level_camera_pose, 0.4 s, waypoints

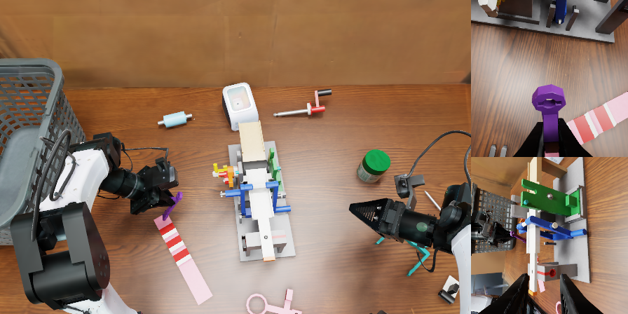R 252 666 233, -76 46 46, 54 84 3, 27. L -173 757 293, 64 77 -1, 21 -19 -96, 11. Camera 866, -1 88 48, 100 1 0
R563667308424546546554584503027 L457689323564577499521481404011

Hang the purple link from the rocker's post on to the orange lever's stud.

R563667308424546546553584504027 L470691324589545505510491401000
